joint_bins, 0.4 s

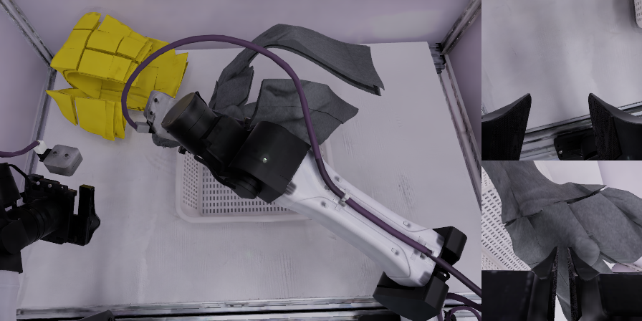R joints 57 119 132 -61 28 -24, 347 58 294, 72 24 -65, 68 -42 59, 10. L joints 16 59 61 -62 17 27, 219 337 202, 55 -15 -82, -25 -97 1, 63. Camera 35 32 856, 40 0 -92, -3 -100 -1

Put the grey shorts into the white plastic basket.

129 145 129 111 125 132 0 128 128 128 128 128 128 185
